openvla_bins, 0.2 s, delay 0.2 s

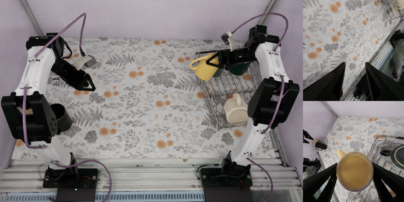R 259 -169 943, -74 4 67, 65 -24 73, 70. L -241 -58 867, 50 41 76, 69 35 -64, 49. Camera 939, 4 -51 -86

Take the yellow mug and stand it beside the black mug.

112 130 123 120 113 140 81 136 126 127 111 136 106 135
